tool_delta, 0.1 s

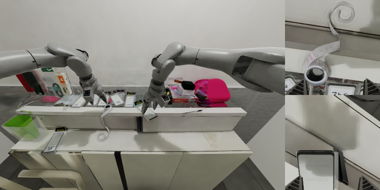R 44 458 511, -14 97 22, -84 0 -55, 80. L -294 437 567, -6 94 34, -99 0 -16, 79. Base. Camera 541, 0 55 83, 100 -1 0

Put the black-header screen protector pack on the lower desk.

R500500500500500500501 L500500500500500500501 B510501500
